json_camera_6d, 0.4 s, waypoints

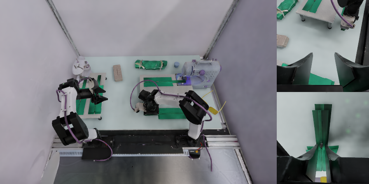R 122 152 997, -2 52 86, -2 -86 52, 16. L -210 17 866, 89 -12 45, 35 79 -50, 54. Camera 958, -2 -51 -86
{"right": {"position": [0.122, 0.152, 0.997], "rotation": [-1.000, 0.008, -0.024, -0.019, -0.855, 0.518], "gripper": 0.016}, "left": {"position": [-0.210, 0.017, 0.866], "rotation": [0.297, -0.597, -0.745, 0.353, 0.794, -0.495], "gripper": 0.054}}

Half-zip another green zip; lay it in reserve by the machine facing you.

{"right": {"position": [0.122, 0.152, 0.996], "rotation": [-1.000, 0.001, -0.017, -0.010, -0.854, 0.520], "gripper": 0.001}, "left": {"position": [-0.210, 0.017, 0.865], "rotation": [0.301, -0.599, -0.742, 0.352, 0.793, -0.497], "gripper": 0.054}}
